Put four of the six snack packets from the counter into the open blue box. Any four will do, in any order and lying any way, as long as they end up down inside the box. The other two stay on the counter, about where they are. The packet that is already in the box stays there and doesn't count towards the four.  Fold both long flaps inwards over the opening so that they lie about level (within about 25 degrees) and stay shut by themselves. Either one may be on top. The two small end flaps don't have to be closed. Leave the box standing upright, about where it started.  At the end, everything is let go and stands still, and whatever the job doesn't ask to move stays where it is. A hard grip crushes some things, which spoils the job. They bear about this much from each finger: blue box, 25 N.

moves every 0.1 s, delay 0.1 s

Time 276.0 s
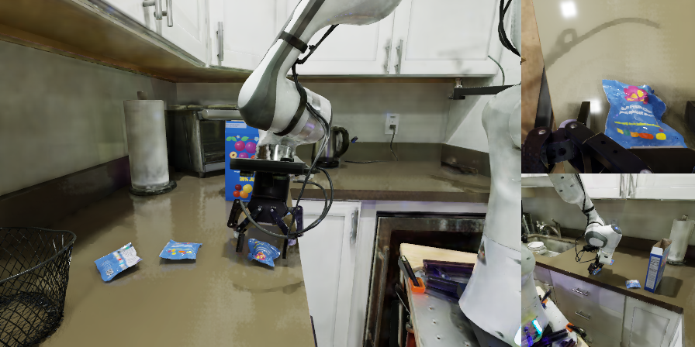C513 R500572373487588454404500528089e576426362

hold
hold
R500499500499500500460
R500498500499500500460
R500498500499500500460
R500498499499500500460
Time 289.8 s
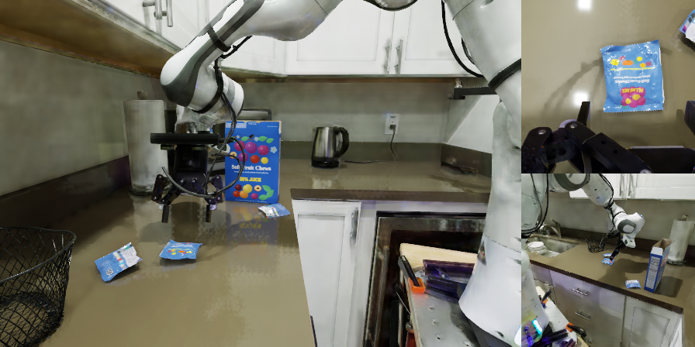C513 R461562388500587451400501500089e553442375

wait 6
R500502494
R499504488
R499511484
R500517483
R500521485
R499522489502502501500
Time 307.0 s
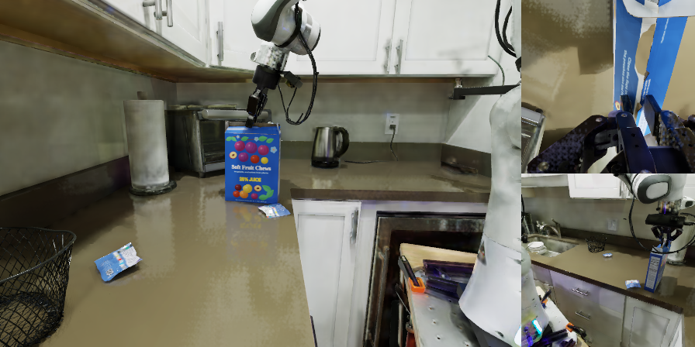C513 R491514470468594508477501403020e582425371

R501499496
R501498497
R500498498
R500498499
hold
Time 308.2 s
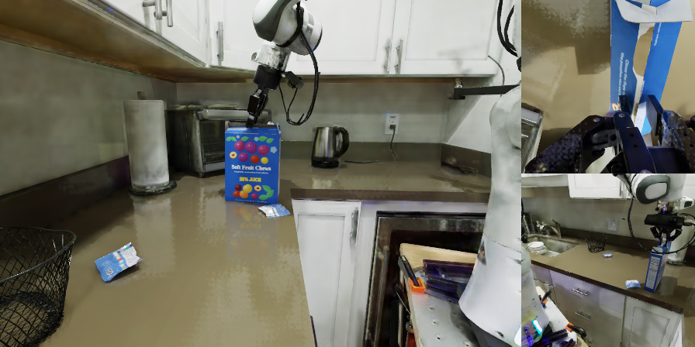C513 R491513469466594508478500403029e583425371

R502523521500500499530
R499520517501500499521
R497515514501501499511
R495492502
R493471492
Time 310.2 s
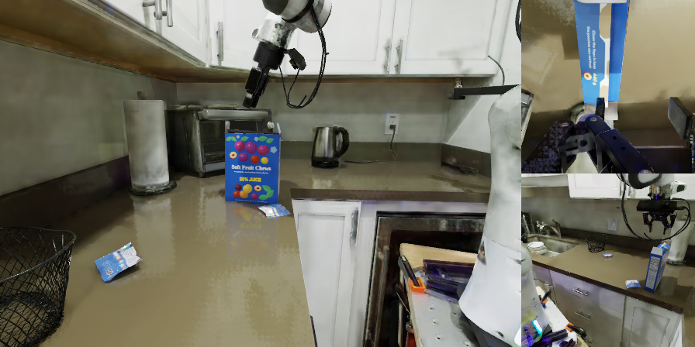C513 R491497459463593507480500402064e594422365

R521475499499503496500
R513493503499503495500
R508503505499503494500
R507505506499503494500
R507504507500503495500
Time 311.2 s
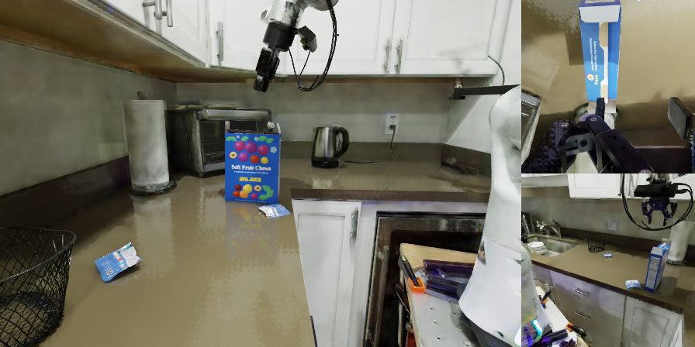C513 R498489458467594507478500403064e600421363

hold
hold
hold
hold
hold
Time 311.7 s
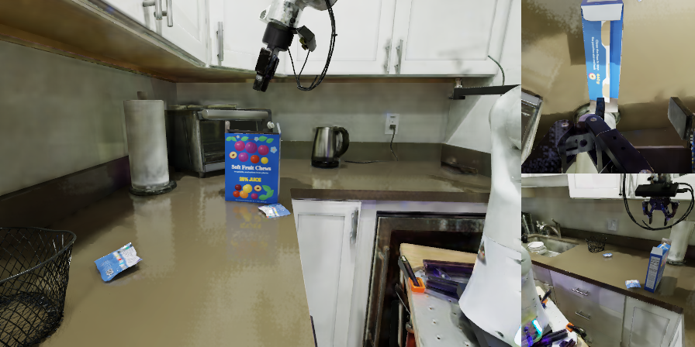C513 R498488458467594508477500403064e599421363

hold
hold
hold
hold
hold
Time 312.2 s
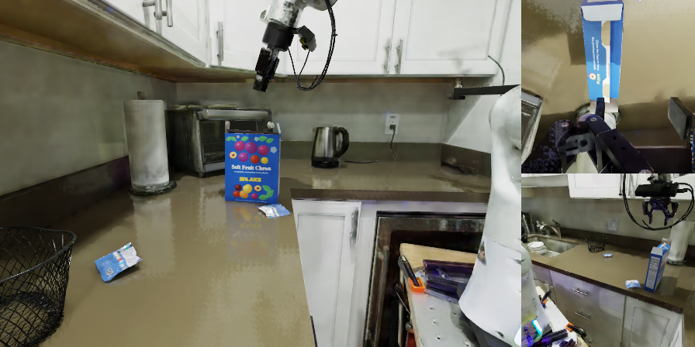C513 R498488458467594508477500403064e599421363

hold
hold
hold
hold
hold
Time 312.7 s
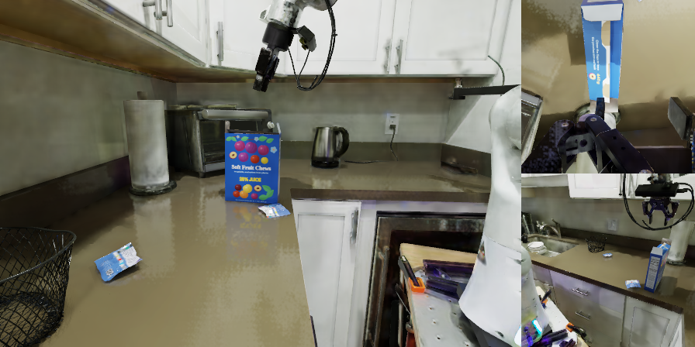C513 R498488458467594508477500403064e599421363

done
